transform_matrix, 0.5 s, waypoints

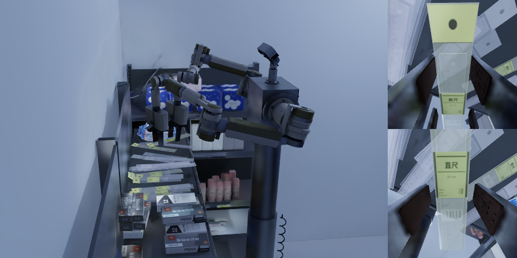R 473 -14 100, 11 3 -99, 51 -86 3, 54. L 552 32 91, -2 -2 -100, 49 -87 0, 40. Camera 566 1774 793, -10 -93 -34, -99 11 0
right matrix: 0.855 0.506 0.110 0.473 0.506 -0.862 0.030 -0.014 0.109 0.030 -0.994 0.100; gripper: 0.054
left matrix: 0.869 0.494 -0.023 0.552 0.494 -0.869 -0.017 0.032 -0.028 0.004 -1.000 0.091; gripper: 0.040

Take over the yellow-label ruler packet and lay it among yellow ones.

right matrix: 0.857 0.504 0.109 0.473 0.504 -0.863 0.027 -0.030 0.107 0.032 -0.994 0.145
left matrix: 0.870 0.492 -0.024 0.551 0.492 -0.871 -0.014 0.032 -0.028 0.001 -1.000 0.091; gripper: 0.030
